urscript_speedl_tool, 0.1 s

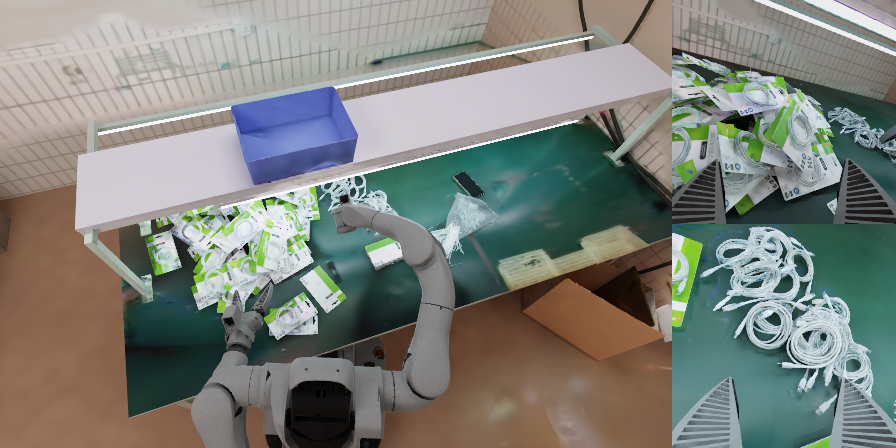R 118 1286 826, 20 84 51, 94 -32 14, 107. L -254 1223 497, 3 36 93, 95 -31 9, 119. Camera 1396, 2 85 53, 100 -2 0

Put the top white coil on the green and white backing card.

speedl(in_tool([0.063, 0.092, 0.082, -0.20, 0.18, 0.20]), a=5) # right
rq_move(28) # right
speedl(in_tool([0.000, 0.000, 0.000, 0.00, 0.00, 0.00]), a=5) # left
rq_move(2) # left
